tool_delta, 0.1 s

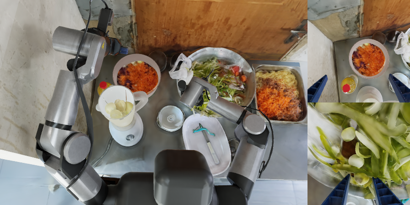R 213 1148 430, 15 96 25, 80 3 -60, 36. L -153 744 493, 9 82 57, 98 2 -18, 101. Camera 1261, 1 94 34, 100 -1 0

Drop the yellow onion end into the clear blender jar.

R500500500500500500493
